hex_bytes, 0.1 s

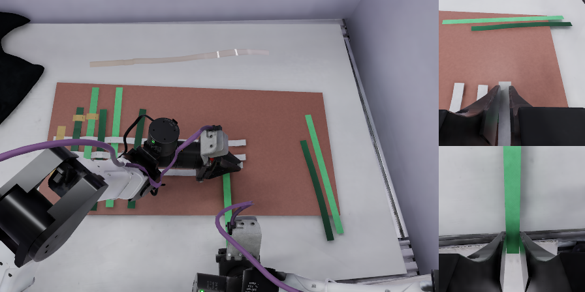R 115 808 51, -1 92 40, 100 0 4, 15. L 121 780 294, 99 14 3, 4 -4 -100, 14. Camera 847, 10 91 39, 99 -11 0

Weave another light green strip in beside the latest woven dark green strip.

8008008008018047F7EAA7CE7FF82780777A80BEBC
